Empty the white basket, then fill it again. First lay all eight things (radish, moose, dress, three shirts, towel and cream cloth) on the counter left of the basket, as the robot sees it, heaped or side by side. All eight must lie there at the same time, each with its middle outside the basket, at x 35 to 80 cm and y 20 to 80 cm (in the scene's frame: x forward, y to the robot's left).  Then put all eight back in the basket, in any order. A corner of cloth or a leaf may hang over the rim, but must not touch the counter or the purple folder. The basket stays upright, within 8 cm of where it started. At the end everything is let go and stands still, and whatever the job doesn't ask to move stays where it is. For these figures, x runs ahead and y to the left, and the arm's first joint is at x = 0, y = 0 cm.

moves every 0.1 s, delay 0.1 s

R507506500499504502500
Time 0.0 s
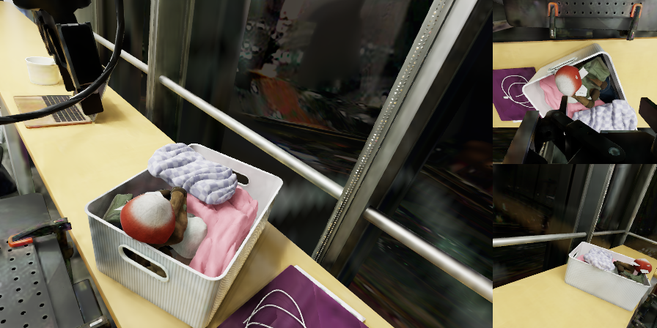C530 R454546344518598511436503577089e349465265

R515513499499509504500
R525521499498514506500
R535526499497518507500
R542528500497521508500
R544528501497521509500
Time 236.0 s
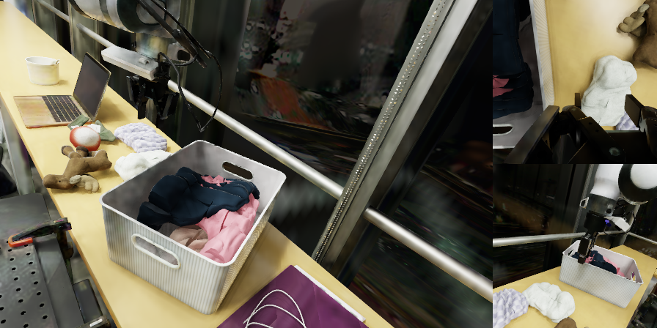C530 R453586429499600503411498545061e403473329

R488504524497500499500
R493504519497500499500
R495504516497500499500
R497504514496500499500
R497504513496499498500
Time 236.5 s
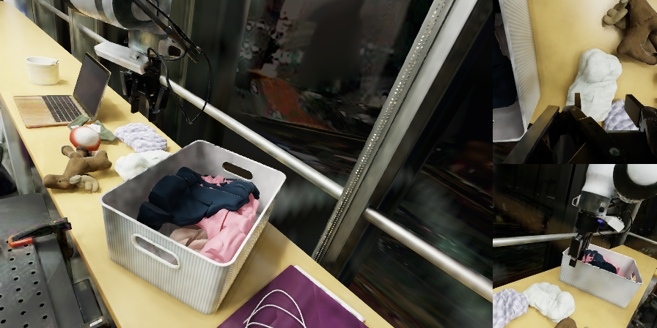C530 R448586435499600503411497546061e402475332

R497504512497499498500
R497504512497499498500
R497504511497500499500
R498504511497500499500
R500504509497500499500
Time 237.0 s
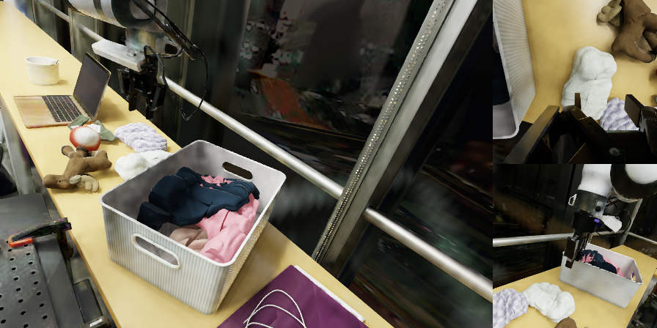C530 R445586438499600503411498546061e402475333

R501504507497499499500
R502504505497499499500
R503504504497499499500
R503504504497499499500
R503504504497499498500
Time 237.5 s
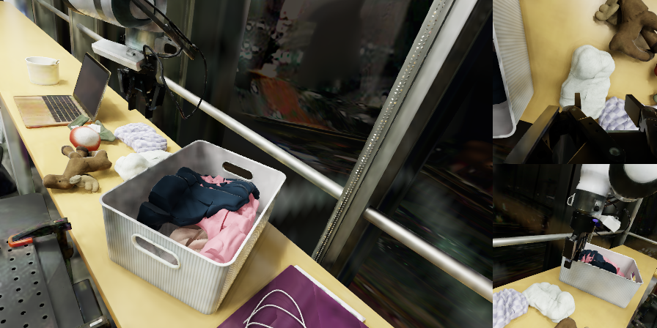C530 R445586439499600503411498546061e402476334

R503504504497499499500
R502503503
R501502502
hold
hold
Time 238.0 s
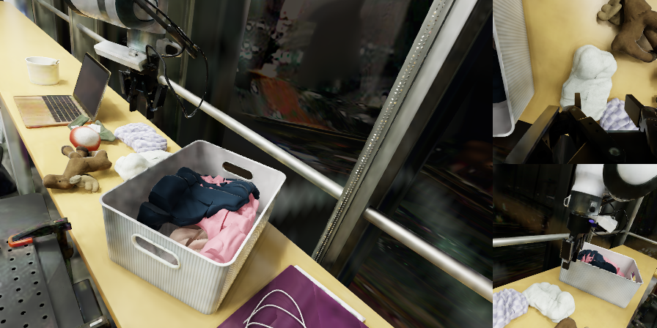C530 R445587440500600500411500545061e403478336

R500498499
R500498498
R500499498
R500499498
R500499498
R500499498
R500499498
R500504500500493499500
R501509503500485499500
R501515506500478500500
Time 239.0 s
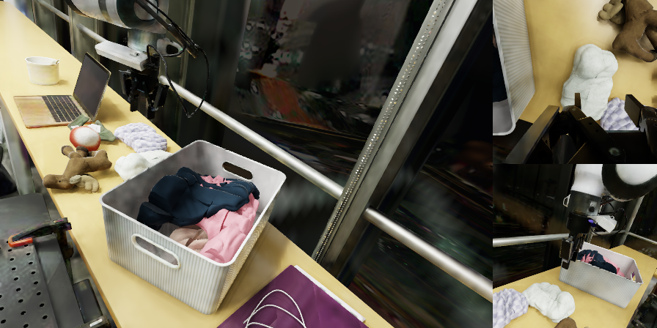C530 R446587440501600500409501542061e403479337

R501519508501474501500
R502522511501473501500
R504522515502472501500
R505521517503472501500
R506521518503472502500
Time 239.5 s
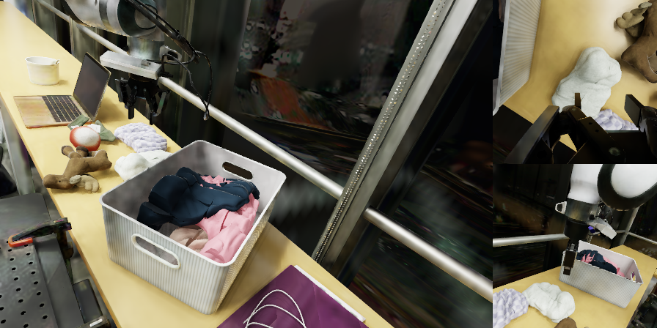C530 R446593441501600498401501512061e405481339

R506521518503472502500
R506521518503471502500
R505521519503471502500
R504521519503472502500
R504520519504472502500
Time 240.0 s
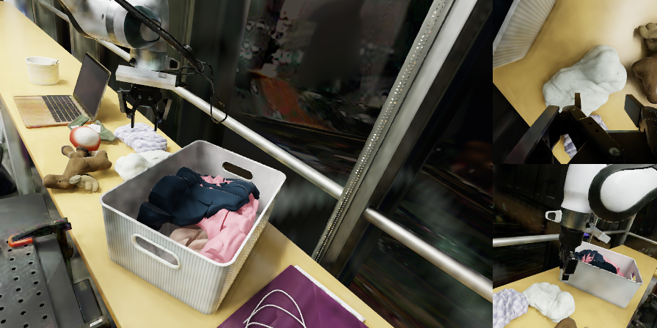C530 R447600443501600497402500478061e408486342

R505520519504472502500
R505520519504472502500
R505521518504472502500
R504521518504472502500
R503521517503472502500
